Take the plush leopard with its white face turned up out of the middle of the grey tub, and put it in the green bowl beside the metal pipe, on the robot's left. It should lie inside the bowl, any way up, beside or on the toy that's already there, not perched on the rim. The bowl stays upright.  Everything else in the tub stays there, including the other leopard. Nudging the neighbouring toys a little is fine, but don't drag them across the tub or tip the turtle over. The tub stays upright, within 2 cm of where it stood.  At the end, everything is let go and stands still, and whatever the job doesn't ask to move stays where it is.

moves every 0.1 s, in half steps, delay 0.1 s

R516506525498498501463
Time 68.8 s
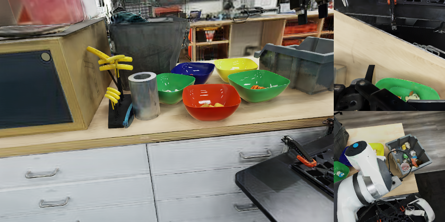C529 R604524411518596481412507453088e630429314

R532510549498496501464
R531510552498496501466
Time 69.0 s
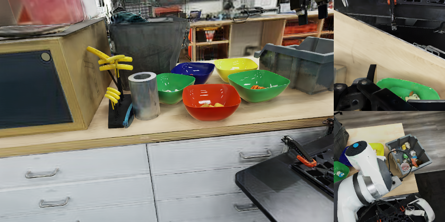C529 R604525411518596480412507453079e629429315

R543510570498496501477
R548510581500496500488
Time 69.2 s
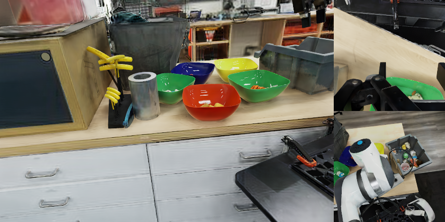C529 R606526414518596480412506453059e629428317

R553512590
R558514597500496500500
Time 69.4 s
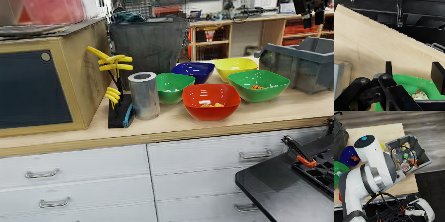C529 R609527418517596480412506452051e628427321

R558514601498494501500
R557514600498494501500
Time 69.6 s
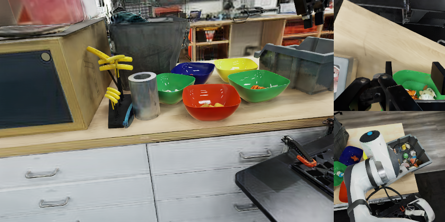C529 R613528424517596480413505452051e627427326

R560514603498494501500
R560514603499494498500
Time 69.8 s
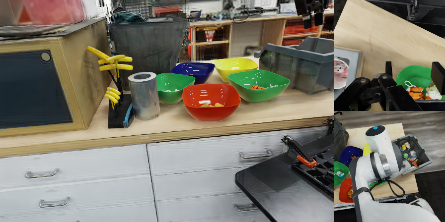C529 R616529430516597479413504451051e625426331

R558514601499494498500
R560514603499494498500
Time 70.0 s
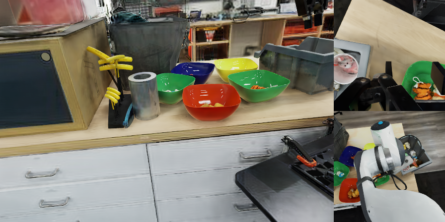C529 R620530436516596479413503450051e624426337

R560516603499492498500
R560514600500494500500
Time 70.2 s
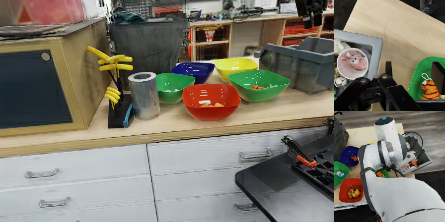C529 R624531441516596479414503449051e623427343

R558516601498494501500
R558518601498494501500
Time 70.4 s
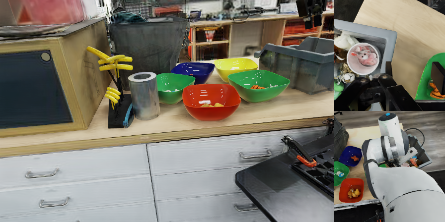C529 R628533447517596478414503448051e622428349

R553520600500494503500
R550528600498496504500
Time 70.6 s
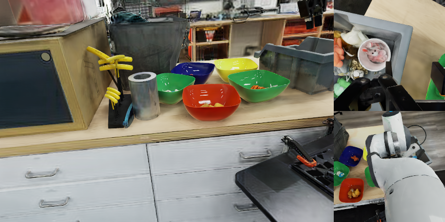C529 R633534453518596478415503447051e621429355

R549536598499496506500
R548538597499496506500
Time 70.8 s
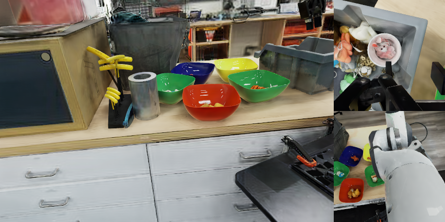C529 R636536459517596478416503446051e620431361

R545550594499496506500
R543558590501496504500
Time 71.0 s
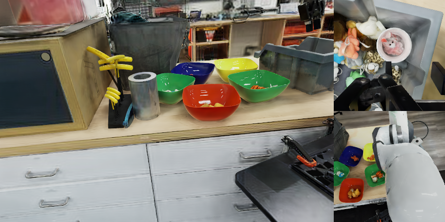C529 R640539464517596477416502446051e620434367

R541562584500496503500
R535568576
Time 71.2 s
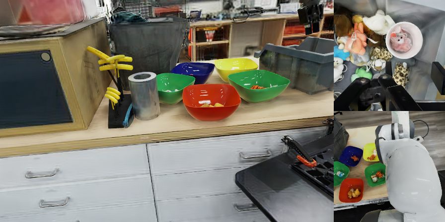C529 R643543469517596477416501445051e619437373

R530568567501496504500
R524564559
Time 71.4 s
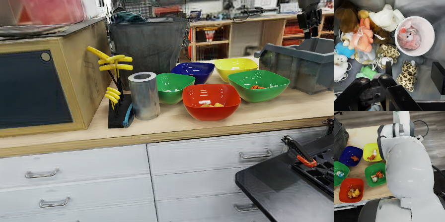C529 R645548473517596476417501445051e619440378

R520552550
R516544541
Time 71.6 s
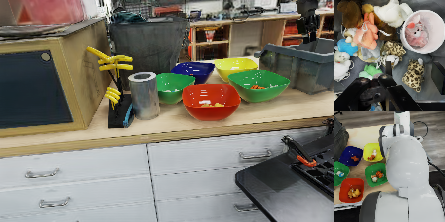C529 R647553476517596476417500444051e619443382

R511536534
R507530530
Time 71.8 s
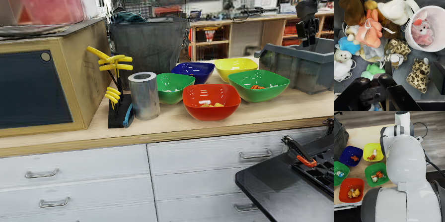C529 R648557478517596476417500444051e619445385

R505524526
R504520525
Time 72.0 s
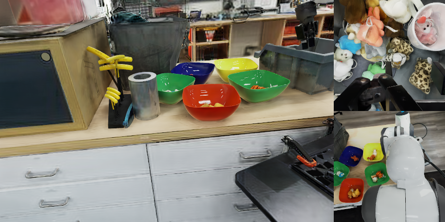C529 R648559479517596476417500444051e619446387

R502518523
R504518522
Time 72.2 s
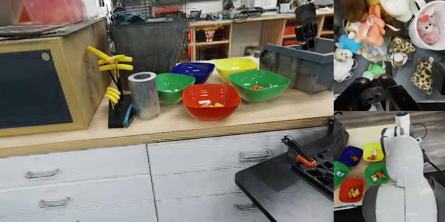C529 R649560479517595476417500444051e619447387

R504520522
R503516520
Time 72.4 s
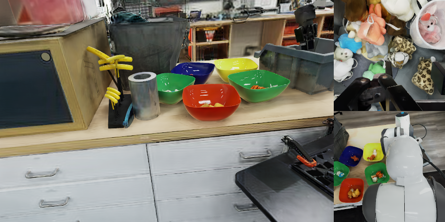C529 R649562480517596476417500444051e619448388

R502510519
R500506517
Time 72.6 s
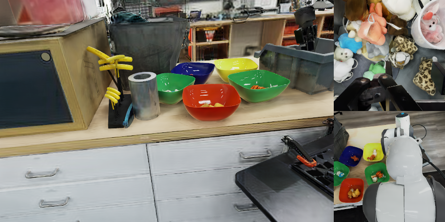C529 R649563480517595476417500444051e619448389

R500502517
R501500514
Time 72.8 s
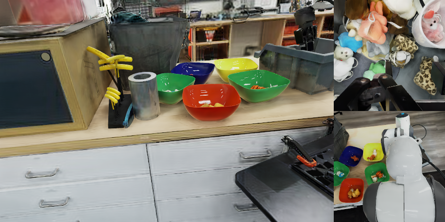C529 R649563480516596476417500444051e619449389

R500500510
R499502506
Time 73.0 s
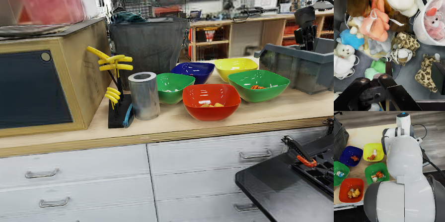C529 R649563482516596477417500444051e619449389

hold
hold
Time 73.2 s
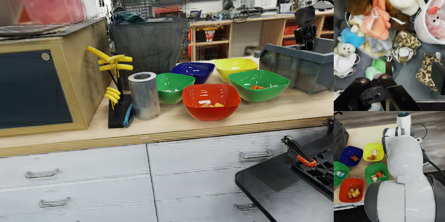C529 R649563482515596477417500444051e620449390

hold
hold
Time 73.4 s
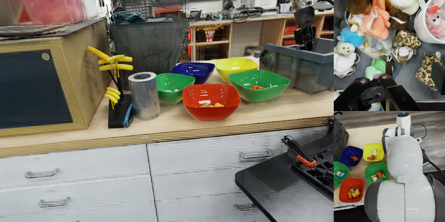C529 R649563482515596477418500443051e620449390

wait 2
R499524498
R498552497
R498580494499498498500
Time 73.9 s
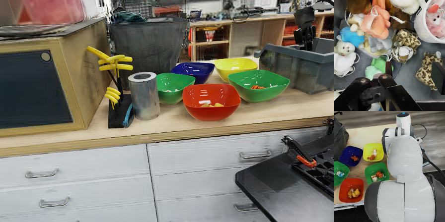C529 R649564482515596478418500443051e620450390

R499596488
R499576486
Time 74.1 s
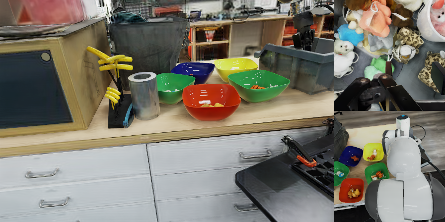C529 R649570483516596478418500443051e619452392

R502566483
R504552482
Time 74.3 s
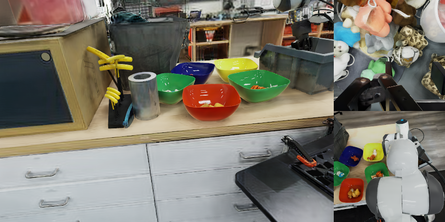C529 R649577482516596477418500442051e619454395

R503546480
R501532482
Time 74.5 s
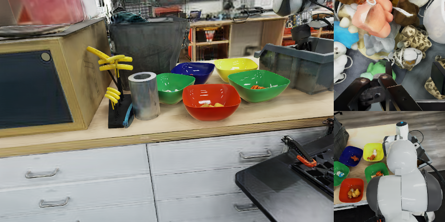C529 R650581482516596477418500442051e619456396

R501528482
R500524483
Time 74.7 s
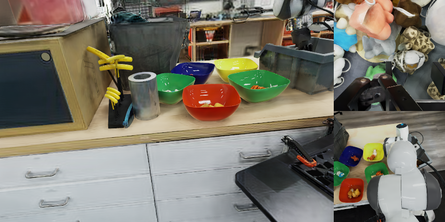C529 R650583481516596477418500442051e619457397

R500524483
R500524483
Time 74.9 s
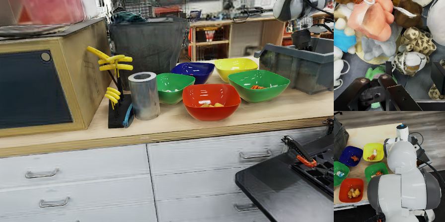C529 R650585481516596477418500442051e620457397

R500522483
R500522483
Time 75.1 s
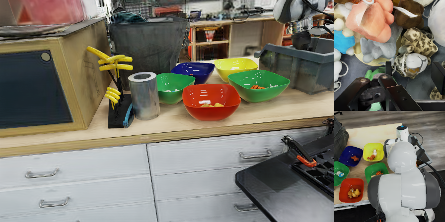C529 R651587481516596477418500442051e620458397

R500520483
R500518483
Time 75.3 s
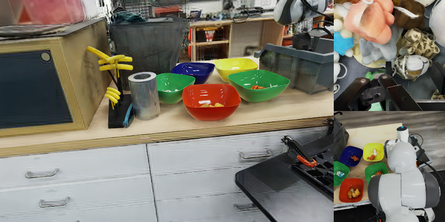C529 R651588480516596477418500442051e620459398

R499512486
R498506487
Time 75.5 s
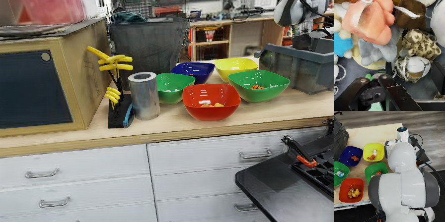C529 R651590480516596477418500442051e620459398

R498502487
R496500488
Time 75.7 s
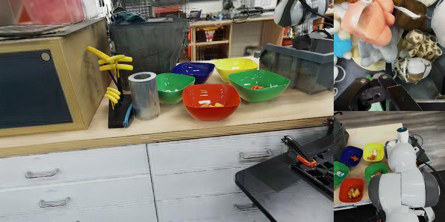C529 R651590480516596477418500442051e620459398

R496500488
R496500488
R497498490
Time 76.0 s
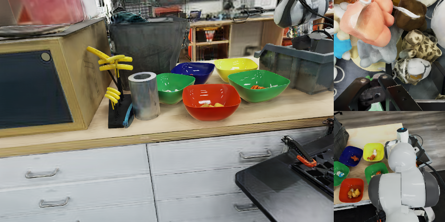C529 R651591479516596477418500442051e620459398

R497494492
R498492494
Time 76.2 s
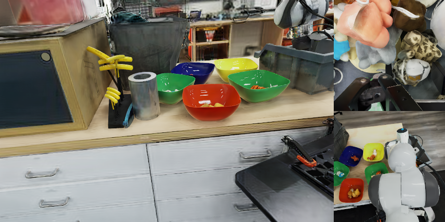C529 R651591479516596477418500442051e620459398

R498492497
R498494497
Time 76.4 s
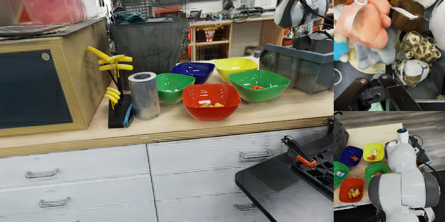C529 R651591479516596477418500442051e620459398

R499496498
hold
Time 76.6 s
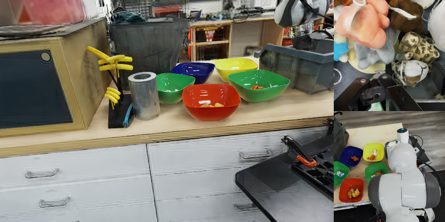C529 R651590478516596477418500442051e620458398

hold
hold
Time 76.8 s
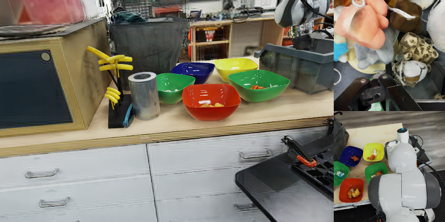C529 R651590478516596477418500443051e620458397

hold
R503508498
R506514495
R506518495
R506522495
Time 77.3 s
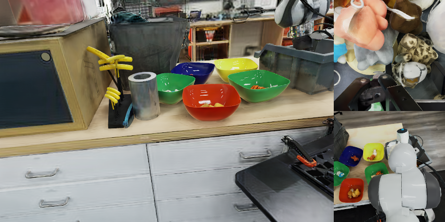C529 R651590478516596477418500443051e620458397

R506518498500500500460
R506516501500500500460
